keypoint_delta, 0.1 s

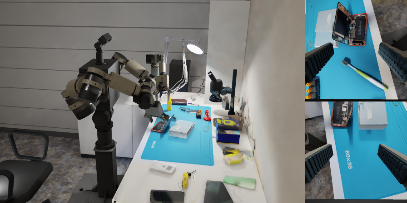R 36 665 1477, 23 82 52, 92 -1 -39, 75. L 66 666 1821, 1 81 -59, -92 24 32, 75. Camera 800, 0 34 94, 100 0 0

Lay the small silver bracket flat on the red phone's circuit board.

done
